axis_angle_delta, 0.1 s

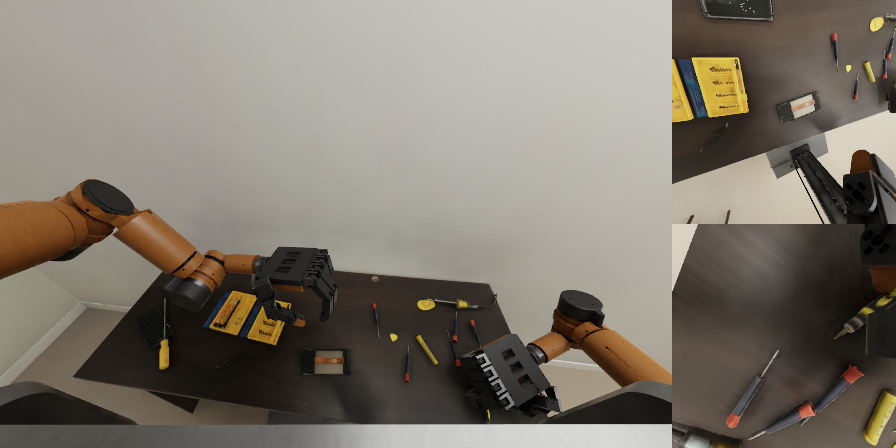R 261 -399 14, 4 13 -99, -24 -96 -14, 0, tips -102 -86 136, -91 -103 133, -44 -74 93, -37 -90 43, -19 -109 35. L 369 58 258, -47 -19 -86, 37 -93 0, 43, tips -95 76 147, -99 119 151, -75 137 150, -37 91 43, -19 109 35. Base. Camera 93 1 804, 75 0 -66, 0 -100 0

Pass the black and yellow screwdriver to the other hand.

right position: 0.0 0.0 2.0; rotation: -0.08 0.95 -0.31 0.2; thumb: 0.0 0.0 0.0; index: 0.0 0.0 0.0; ring: 0.0 0.0 0.0; little: 0.0 0.0 0.0
left gripper: 4.2; thumb: 0.0 0.0 0.0; index: 0.1 -0.1 0.0; middle: 0.0 -0.1 0.0; ring: 0.0 0.0 0.0; little: 0.0 0.0 -0.1
base: 0.0 0.0 0.0
